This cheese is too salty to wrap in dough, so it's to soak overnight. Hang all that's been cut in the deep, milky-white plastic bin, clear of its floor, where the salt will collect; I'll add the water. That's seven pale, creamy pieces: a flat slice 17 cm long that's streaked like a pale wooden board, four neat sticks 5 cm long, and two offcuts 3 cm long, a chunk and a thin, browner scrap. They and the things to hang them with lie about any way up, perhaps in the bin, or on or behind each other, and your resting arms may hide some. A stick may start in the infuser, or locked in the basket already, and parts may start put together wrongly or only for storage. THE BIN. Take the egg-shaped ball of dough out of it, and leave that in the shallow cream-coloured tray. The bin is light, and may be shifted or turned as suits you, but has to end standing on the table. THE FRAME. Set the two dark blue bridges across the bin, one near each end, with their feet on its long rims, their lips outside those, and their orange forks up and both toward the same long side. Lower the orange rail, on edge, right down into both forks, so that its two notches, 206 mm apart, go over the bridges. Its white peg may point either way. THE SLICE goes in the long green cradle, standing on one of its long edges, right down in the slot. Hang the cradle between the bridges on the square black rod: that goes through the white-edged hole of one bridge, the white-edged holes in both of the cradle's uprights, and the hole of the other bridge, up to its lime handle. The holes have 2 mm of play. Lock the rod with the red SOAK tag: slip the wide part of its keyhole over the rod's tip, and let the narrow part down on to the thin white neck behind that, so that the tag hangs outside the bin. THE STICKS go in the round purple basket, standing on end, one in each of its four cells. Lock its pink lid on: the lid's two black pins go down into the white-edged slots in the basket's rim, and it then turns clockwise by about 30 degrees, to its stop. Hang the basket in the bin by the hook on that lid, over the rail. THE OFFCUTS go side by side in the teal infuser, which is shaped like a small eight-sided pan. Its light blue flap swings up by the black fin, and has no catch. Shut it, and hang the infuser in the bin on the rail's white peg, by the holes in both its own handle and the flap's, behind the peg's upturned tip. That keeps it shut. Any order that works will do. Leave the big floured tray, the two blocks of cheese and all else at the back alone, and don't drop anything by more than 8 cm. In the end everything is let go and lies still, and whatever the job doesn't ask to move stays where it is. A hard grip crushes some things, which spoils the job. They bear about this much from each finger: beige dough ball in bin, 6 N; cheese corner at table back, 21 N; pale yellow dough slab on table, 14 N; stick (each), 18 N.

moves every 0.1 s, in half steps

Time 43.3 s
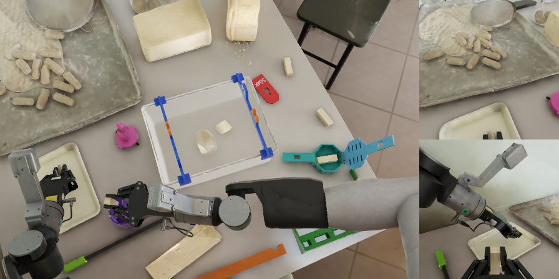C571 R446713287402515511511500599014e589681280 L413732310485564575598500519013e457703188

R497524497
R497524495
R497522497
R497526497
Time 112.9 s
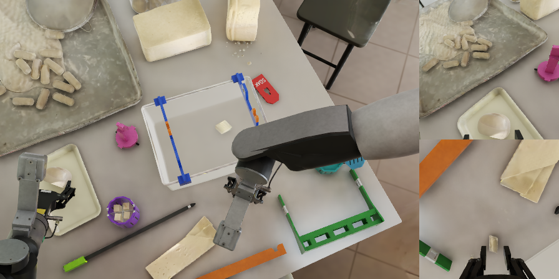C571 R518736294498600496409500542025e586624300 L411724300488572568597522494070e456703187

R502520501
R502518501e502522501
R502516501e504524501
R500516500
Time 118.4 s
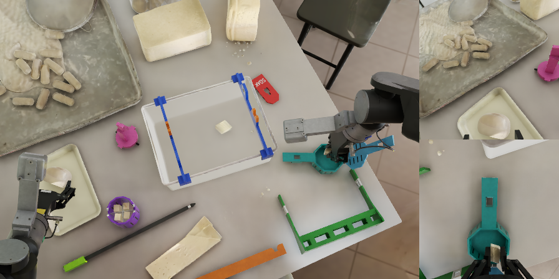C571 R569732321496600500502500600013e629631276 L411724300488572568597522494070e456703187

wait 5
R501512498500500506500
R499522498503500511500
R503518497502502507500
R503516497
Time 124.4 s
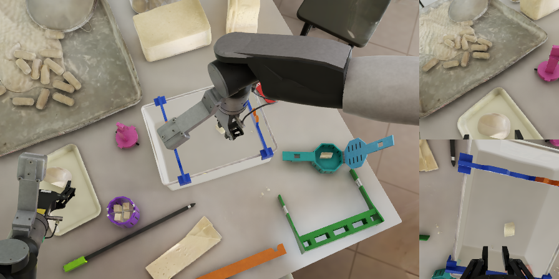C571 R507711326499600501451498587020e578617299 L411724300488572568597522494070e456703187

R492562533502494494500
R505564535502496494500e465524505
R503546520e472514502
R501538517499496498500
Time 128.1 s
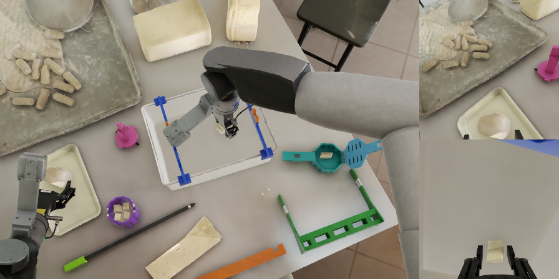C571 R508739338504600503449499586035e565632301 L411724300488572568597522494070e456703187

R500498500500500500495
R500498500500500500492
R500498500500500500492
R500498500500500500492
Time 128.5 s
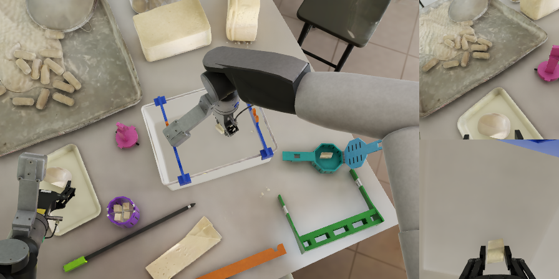C571 R508739338504600503449499586027e565632301 L411724300488572568597522494070e456703187

R500500500500500500492
R500500500500500500493
R500500500500500500494
R500500500500500500495
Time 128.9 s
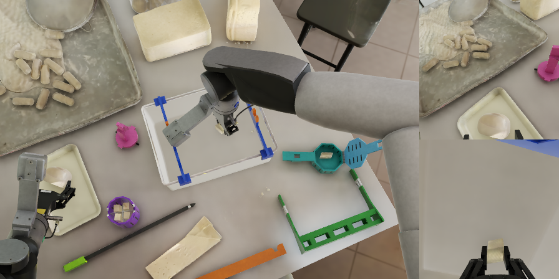C571 R508739338504600503449499586023e565632301 L411724300488572568597522494070e456703187

R500500500500500500495
R500500500500500500506
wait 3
R500476500 L495488517515498504495
R500454500 L490476535531494509495
R499438504 L491476539535490510495
R499438504 L491478539533490509495
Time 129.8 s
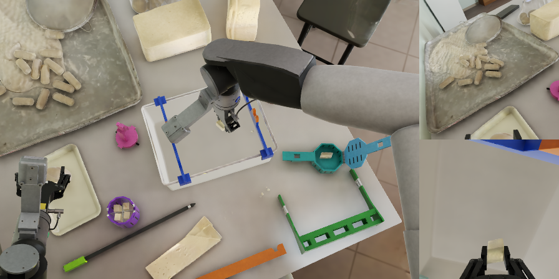C571 R508730338505600503449500586023e567627301 L409718307480555581595530504065e466704188

R499434502 L491478539533492508495e524502495
R501432502 L489478538535492508495e509500490
R506428502500502500500 L489482537532492511495
R513426499500504500500 L493482540533492509495
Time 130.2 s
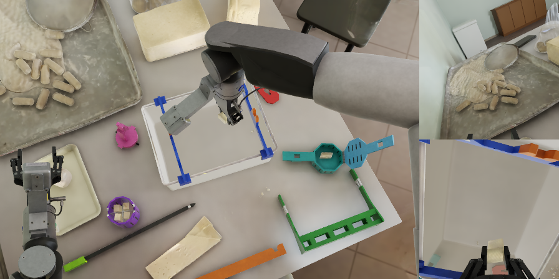C571 R510717337505600502450501586023e571619300 L406712315471530591592535518058e470704188

R518426497501506502500 L495482540533492508495e494500507
R522426496501508502500 L493480538531492507495e478500504
R515450498e518458489 L499492525519498507495
R520454495502506501500e523456486 L512488522519498499495
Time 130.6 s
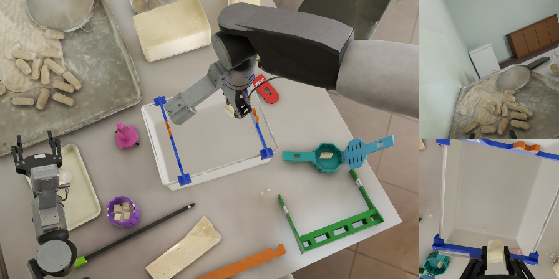C571 R512706336504600502453500588023e575612298 L406708321466512593590535528053e469704189

R538448490502508499500 L521480523526496495495
R531454492502508501500 L522484519521498493495e485500500
R540462491502510501500 L538492507515500484495e485500481
R555466483500514500500 L559490498512502479495
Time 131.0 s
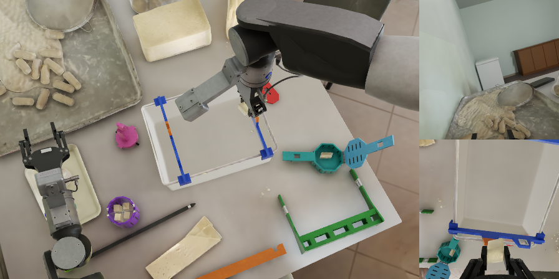C571 R519698334505600503458500591023e582606295 L409704324464500593591524535046e468704190

R545472488500512500500 L555494497509504482495
R548480485500512500500 L555494491506504479495e508500473
R561484478500516500500 L563494485504506472495e505500462
R553488484499514502500 L558496488502508480495
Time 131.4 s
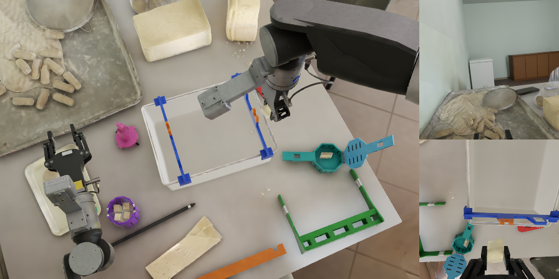C571 R531693330505600502468500595023e594603291 L423703322468501595595504532039e472704184

R551494483499514502500 L554496485502506478495
R562498480500516500500 L566496482504506470495e512496466
R553498484500512500500 L556496485505506476495e491496466
R551504483500514500500 L556498485502506480495
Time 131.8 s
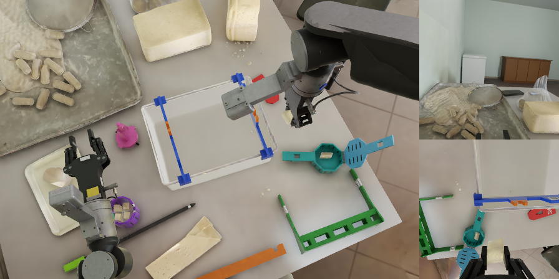C571 R542693326505600501477500597023e605603287 L434702319472504596595487529032e474704178

R560512480500516500500 L566496482501506473495
R551512483500512500500 L556496485503506476495e500496473
R546520484500512500500 L553498484503506476500e487496471
R553532482502514501500 L563496483503508474500
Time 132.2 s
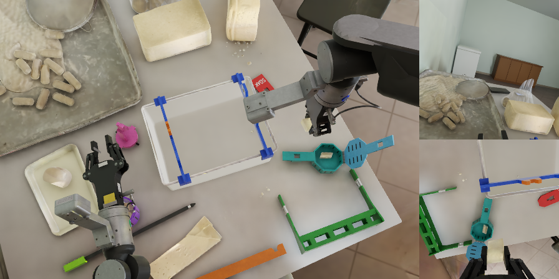C571 R552696323505600501486499599023e613606283 L445701316477507597592468524027e475703173

R545530482499512502500 L556496485502506478500
R538538484498510501500 L554496485502504478500e498494477
R539550488500510500500e537550488 L564496481502506471500e491494472
R534546485498510499500e532550490 L556496485502508480500
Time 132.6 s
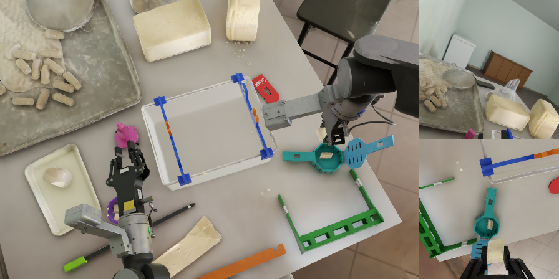C571 R559703321506600502492498600023e620612280 L455700313481509598586453521027e477702169

R522550481498508501500 L554496485502506478500
R524560490500506500500 L564496481502506471500e502494478
R522554488498506499500 L556496485503504476500e485496481
R518550487496506499500 L556498485499506481500
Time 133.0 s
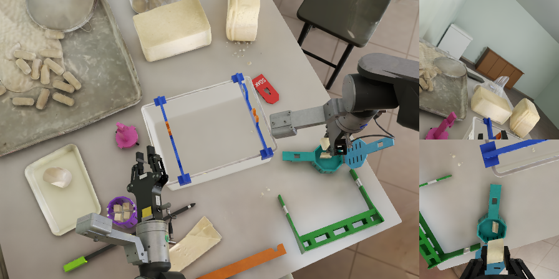C571 R564714319505600501498499600023e624620279 L468700310487510599577438517027e478701165

R518554489e512540495 L568500482497508480500
R520558489498504499500e514542496 L571500479496508478500
R521564485498508501500 L556510485487506494500e483500495
R522562488498508501500 L538514490481504509500e464506508
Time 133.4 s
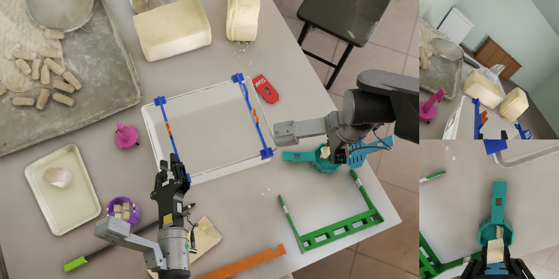C571 R567725317505600501501499600023e626626278 L479702307491519598572433519027e479700163

R520554489 L533506495483506514500
R512530495 L520506497484504520500
R505512497 L508512500480502527500
L506512502477502529500e473512536
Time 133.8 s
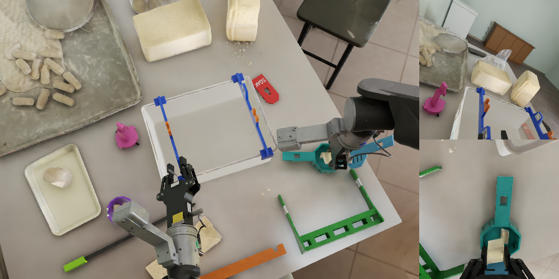C571 R569730316505600500502500600023e626628278 L482705306489532594582450527027e476701167

L506510502479504529500e470512539
L505508504479506529500
L503512503479504529500
L503504503489502518500
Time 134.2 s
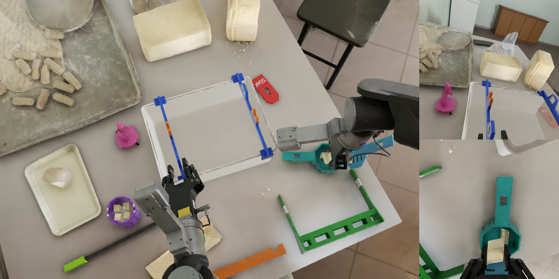C571 R569730316505600500502500600023e626628278 L482708306484543589591471530027e472703174

L505508504489502516500
L502512501484500520500e486506535
L503510503486502519500e481504536
L505506506488504519500
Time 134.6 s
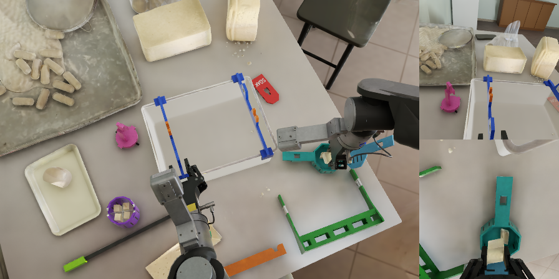C571 R569730316505600500502500600023e626628278 L483710306479549584594486532027e471704180

L502514501483502522500
L504510501484502518500
Re502510499 L503504503493500508500e494502521
Re502510499 Le488500511
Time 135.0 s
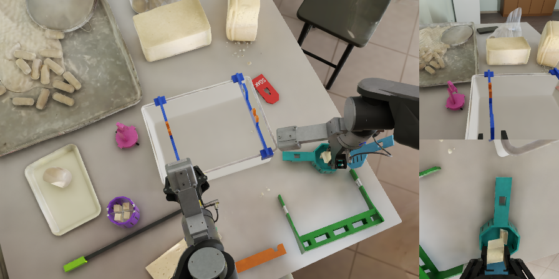C571 R569730316505600500502500600023e627628278 L483712306474554580595498532027e472704184

hold
hold
hold
hold
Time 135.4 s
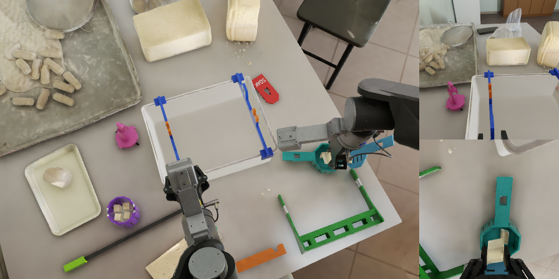C571 R569730316505600500502500600023e627629278 L483712306474553580595498532027e471704184

hold
hold
R500510500499504502500
R500522500499506504500
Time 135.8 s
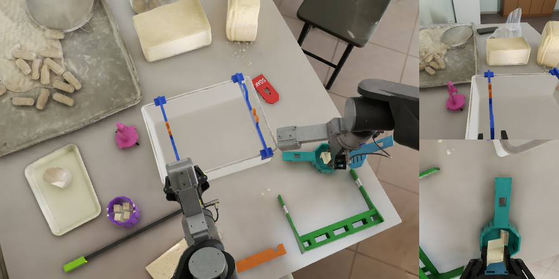C571 R569732316504600500504500600023e627629278 L483712306474553580595498532027e471704184

R502518499
R502516499
R499516502
R498518499
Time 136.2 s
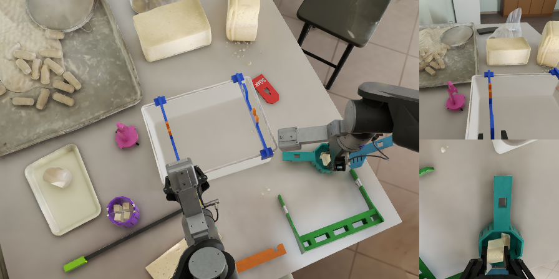C571 R570735316503600499505500600023e627630278 L483712306474553580595498532027e471704184

R496510499
R498508499
R498510501
R498514499
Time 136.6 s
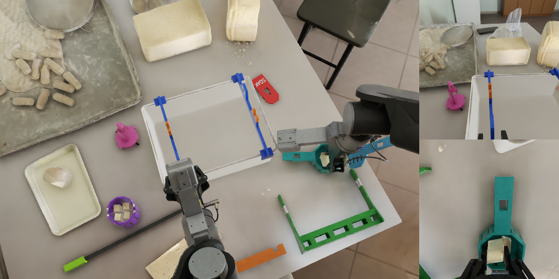C571 R570737316503600499505500600023e626631279 L483712306474553580595498532027e471704184

R498514499
R498508499
hold
hold
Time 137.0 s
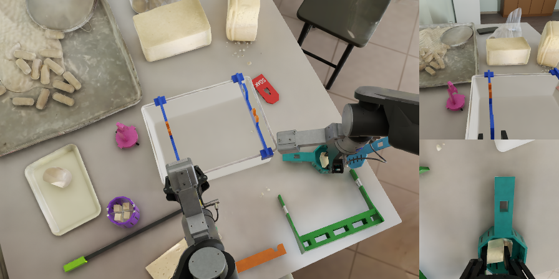C571 R570738316503600499505501600023e626631279 L483712306474553580595498532027e471704184

hold
hold
hold
hold
R500500500500500500514
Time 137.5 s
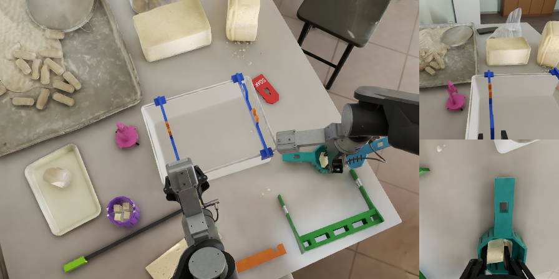C571 R570738316503600499505500600025e625631279 L483712306474553580595498532027e471704184

R500500500500500500507
hold
hold
hold
